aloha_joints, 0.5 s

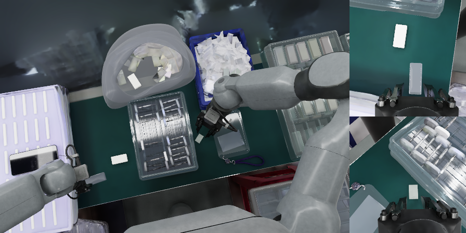R joints 35 54 -119 97 24 7 -35, 320 -145 22, -24 24 -94, 70 71 0, 33. L joints 133 23 -52 -122 -35 39 17, 243 296 65, 2 -7 -100, -99 -14 -1, 44. Camera 171 -5 1231, 19 -4 -98, -21 -98 0
[2.319, 0.396, -0.916, -2.129, -0.617, 0.675, 0.301, 0.49, 0.618, 0.946, -2.071, 1.697, 0.413, 0.123, -0.612, 0.37]

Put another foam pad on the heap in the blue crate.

[2.472, 0.711, -0.898, -2.055, -0.942, 0.653, -0.002, 0.50, 0.584, 0.958, -2.066, 1.675, 0.415, 0.122, -0.598, 0.35]
